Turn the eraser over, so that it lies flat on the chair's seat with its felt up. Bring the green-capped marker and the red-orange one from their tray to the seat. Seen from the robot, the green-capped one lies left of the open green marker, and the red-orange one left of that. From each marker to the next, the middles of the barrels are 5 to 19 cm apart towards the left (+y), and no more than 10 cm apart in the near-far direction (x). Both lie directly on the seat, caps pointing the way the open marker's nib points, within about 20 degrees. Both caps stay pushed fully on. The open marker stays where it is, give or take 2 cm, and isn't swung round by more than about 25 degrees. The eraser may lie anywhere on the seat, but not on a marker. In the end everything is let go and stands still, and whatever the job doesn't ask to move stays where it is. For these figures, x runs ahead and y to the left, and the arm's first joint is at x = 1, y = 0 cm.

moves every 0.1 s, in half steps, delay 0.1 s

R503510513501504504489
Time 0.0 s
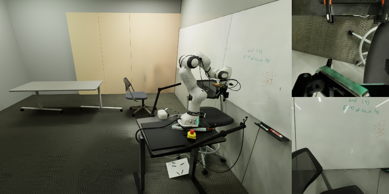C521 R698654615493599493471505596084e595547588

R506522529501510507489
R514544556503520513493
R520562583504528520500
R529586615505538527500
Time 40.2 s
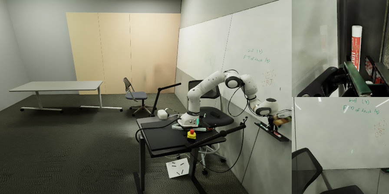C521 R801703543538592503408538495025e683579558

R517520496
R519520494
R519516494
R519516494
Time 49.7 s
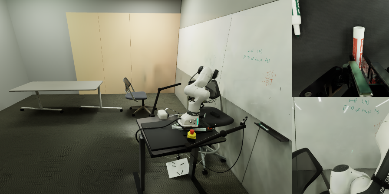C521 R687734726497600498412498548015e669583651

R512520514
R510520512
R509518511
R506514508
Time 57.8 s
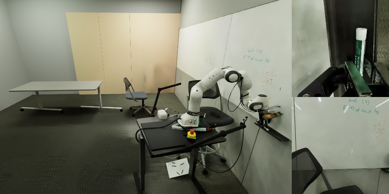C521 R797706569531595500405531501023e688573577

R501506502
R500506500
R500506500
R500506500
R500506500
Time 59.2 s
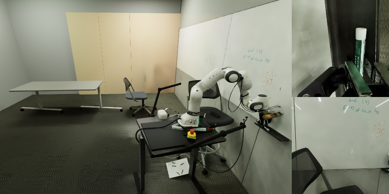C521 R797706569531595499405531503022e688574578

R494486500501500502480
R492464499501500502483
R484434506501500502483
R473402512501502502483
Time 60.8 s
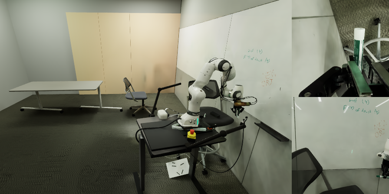C521 R754701624513599498404513523017e670555601

R375510650504518502490
R377512651505518503490
R379516652505518503490
R382522655507518505490
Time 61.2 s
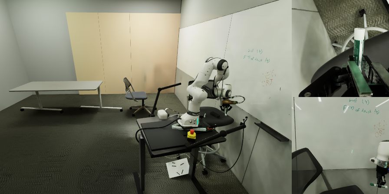C521 R735707649508600497406508532017e668555611

R382528658506518508490
R383530662506518508490
R393532661506516508490
R401534662508516506490
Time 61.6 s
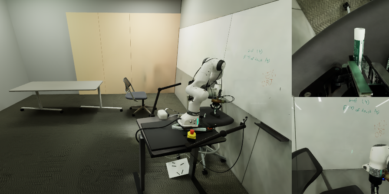C521 R715713672503600497409504540017e667558621

R412538653507514505490
R421540645507510505490
R435540634505508503490
R444540623504506502490
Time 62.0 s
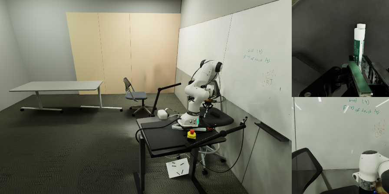C521 R700720693501600498411501545017e667564633

R462530600504504502490
R475520579
R493504548
R504492526
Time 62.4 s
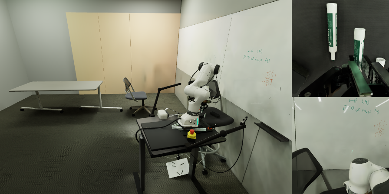C521 R692727707500600499411500546017e667571643

R509484514
R508480509
R505478509
R501478507
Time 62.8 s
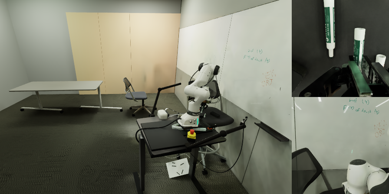C521 R693729709500600500412500547017e667573644

R498482501
R496484498
R495488497
R495494494
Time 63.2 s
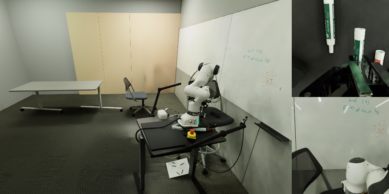C521 R694727710500600500412500548017e666572644

R495498494
R494500492
R496500495
hold
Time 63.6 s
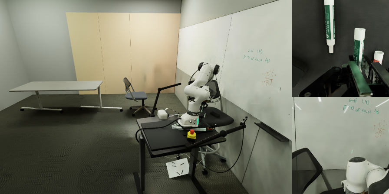C521 R693726709500600500412500547017e666571643

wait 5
R498512501
R498524501
R497536503498500501490
R497548505
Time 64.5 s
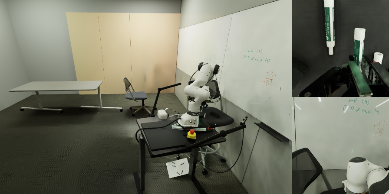C521 R692726708500600499412500547017e666571643

R499556508497500503490
R503558513
R507552518
R510546518
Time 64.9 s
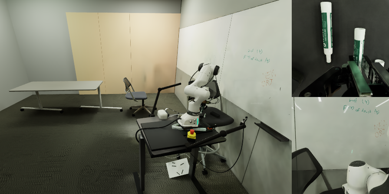C521 R691731707498600497412499547017e667574645

R511540519
R513536518
R514530517
R513526515
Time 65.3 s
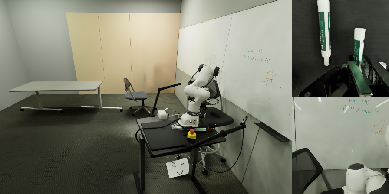C521 R690734707497600497412498547017e668576646

R513522515
R513520512
R513520512
R513520512
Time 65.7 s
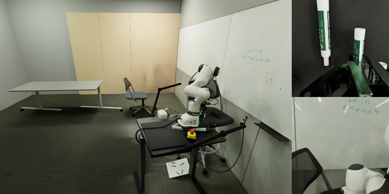C521 R691734708497600498412498547017e669577647

R510518512
R508514509
R504508505
R503502503
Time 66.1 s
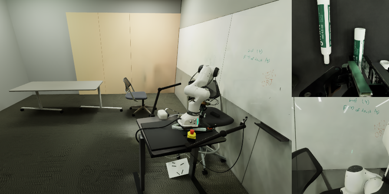C521 R692737709498600498412499547017e669579648

R502498499
R502498499499502498514
R500498497499502498513
R499498498500502500513
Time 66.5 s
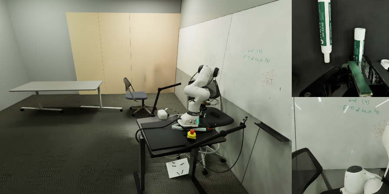C521 R692737710499600498411500546020e669579649

R497498497498500501505
R497480497
R497462497
R498428494498500501529
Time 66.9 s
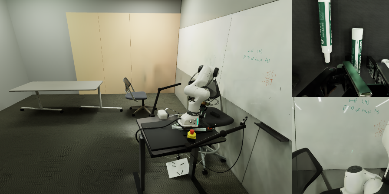C521 R693737710499600498412500547030e668579648

R495398491498500501529
R490370472497500503526
R483352455498500504517
R478350437497502505508
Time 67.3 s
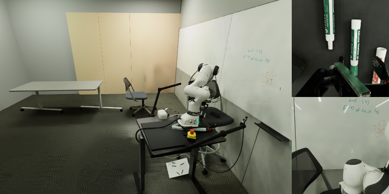C521 R694726712501600499412501547055e666572645

R478354427497500505500
R476380431497498505500
R477404438497498505500
R477438451498498507500
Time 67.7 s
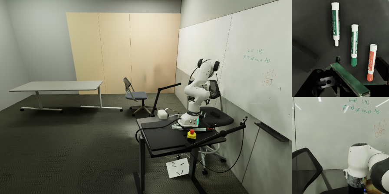C521 R694708707501600499412502548059e660560634

R476464463498498507500
R478480471498496507500
R482488476498496507500
R483488480498496507500
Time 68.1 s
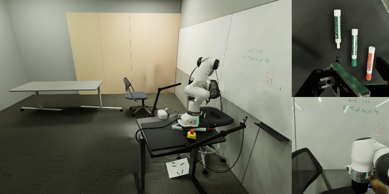C521 R693703704501600498412502548059e657556630

R485486482498498507500
R490486485
R494488490
R496492493
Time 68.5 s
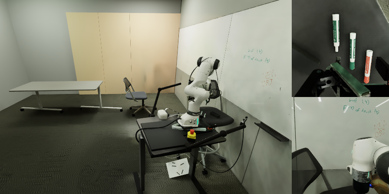C521 R692703702499600498412500547059e657555629

R497496497
hold
hold
R501504502
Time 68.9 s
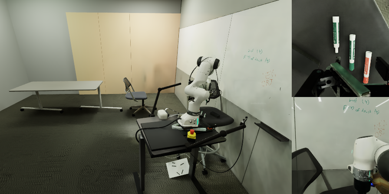C521 R691702701498600497412500547059e656555628

R503504503
R503504503
R503502503
R503502503
R503502503
R503504503
R503502503
R503502503
R503502503
R503502503
R503502503
R503502503
R503502503
R501502502
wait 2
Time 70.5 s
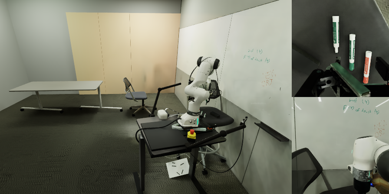C521 R691702701498600497412500547059e656555628

done
